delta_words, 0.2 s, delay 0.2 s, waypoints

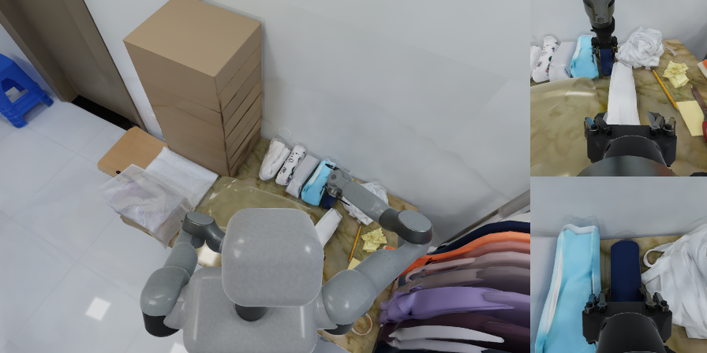R 363 1343 696, 14 92 36, 88 5 -48, 53. L 232 1247 392, 44 70 56, 79 0 -62, 80. Camera 1359, 2 87 50, 100 -2 0

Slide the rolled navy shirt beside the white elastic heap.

R right 0 tipaway 1 cw 1 open 13 L down 10 away 5 tipaway 0 open 1
